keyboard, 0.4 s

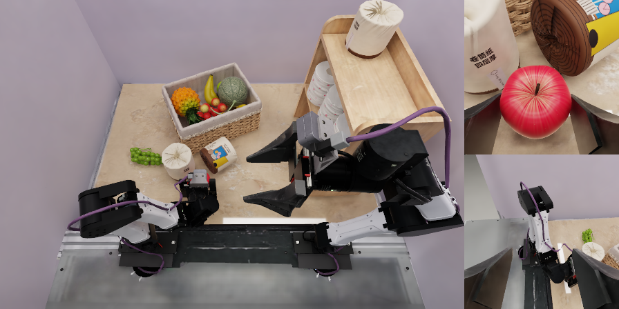R 31 401 176, -100 2 7, 7 0 100, 70. L -122 893 376, -1 27 96, 100 0 1, 73. Camera 945, 0 88 48, 100 0 0

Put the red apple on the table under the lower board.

R> x1 L> d44 r16 s24 k6 e14 j4 x40
